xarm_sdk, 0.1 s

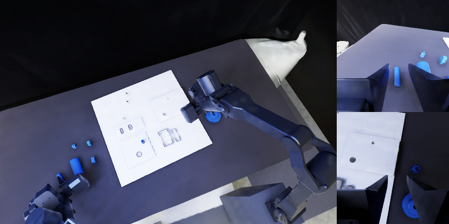R 453 -127 74, 48 13 -87, 26 -97 0, 35. L 344 443 75, 85 29 -45, 32 -95 0, 34. Camera 172 98 799, 36 -13 -92, -35 -94 0
right.set_servo_cartesian([452.7, -127.0, 73.5, 180.0, -29.7, 15.0])
right.set_gripper_position(345)
left.set_servo_cartesian([344.5, 443.4, 74.8, 179.8, -63.4, 19.0])
left.set_gripper_position(339)

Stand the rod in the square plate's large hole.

right.set_servo_cartesian([438.8, -222.7, 74.8, 180.0, -29.7, 3.5])
right.set_gripper_position(344)
left.set_servo_cartesian([344.6, 443.2, 74.8, 179.8, -63.4, 19.0])
left.set_gripper_position(340)
